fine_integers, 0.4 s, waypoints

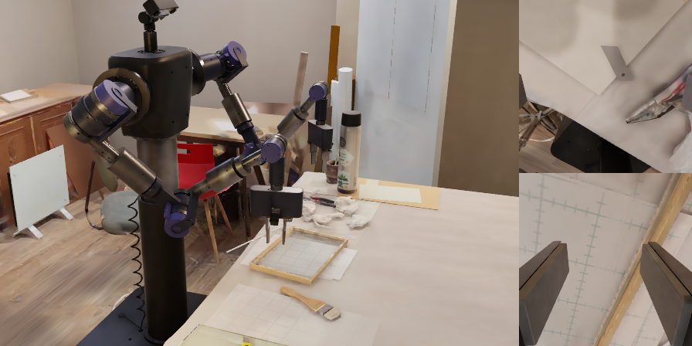R 440 -156 75, 0 -1 -100, -98 -20 0, 41. L 414 460 115, 0 -2 -100, 64 -77 2, 90. Camera 943 -1674 876, -32 88 -34, 94 34 0
44007,-15645,7522,24238,-19886,61,4053,41388,46015,11525,29366,10616,-112,8987

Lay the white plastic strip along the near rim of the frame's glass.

36075,-5089,7885,18782,-25178,90,4017,41397,46012,11543,29355,10617,-85,8985
